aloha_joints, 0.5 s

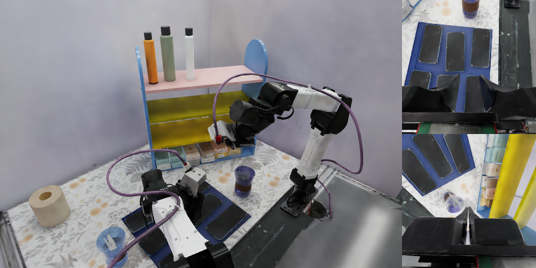R joints 66 84 98 -77 27 -13, 193 -77 279, 59 17 -79, 79 -34 52, 1. L joints -21 60 42 -40 50 49, 175 118 139, 5 -84 -55, -100 -7 2, 41. Camera -201 457 750, 60 -59 -54, -70 -71 0
[-0.362, 1.047, 0.740, -0.704, 0.876, 0.859, 0.47, 1.147, 1.465, 1.705, -1.344, 0.477, -0.235, 0.01]

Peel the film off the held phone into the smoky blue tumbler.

[-0.362, 1.047, 0.740, -0.704, 0.876, 0.859, 0.46, 1.214, 1.357, 1.516, -1.391, 0.620, -0.296, 0.00]
